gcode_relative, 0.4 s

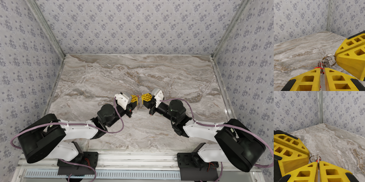R 267 -27 193, 59 80 -6, 80 -59 -2, 2. L 267 12 184, 72 -69 -7, -69 -72 7, 3. Camera -118 -2 871, 53 1 -85, 1 -100 0

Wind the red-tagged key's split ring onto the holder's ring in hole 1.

T1 G91 G1 X0.2 Y0.2 Z0.0 A-0.1 B-0.2 C0.0 S0.0
T2 G91 G1 X0.2 Y0.7 Z-0.5 A-0.4 B-0.3 C0.1 S0.0
